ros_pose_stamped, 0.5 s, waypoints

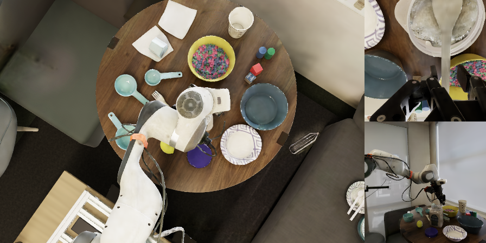R 619 43 171, 31 -4 -95, 12 99 0, 35. Camera 346 -30 1481, 12 8 -99, 55 -83 0
pose: {position: {x: 0.6190, y: 0.0428, z: 0.1707}, orientation: {x: 0.062, y: 0.985, z: -0.009, w: 0.160}}
gripper: {position: 0.0351}

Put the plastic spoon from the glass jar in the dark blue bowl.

pose: {position: {x: 0.6189, y: 0.0411, z: 0.1680}, orientation: {x: 0.063, y: 0.985, z: -0.009, w: 0.161}}
gripper: {position: 0.0320}
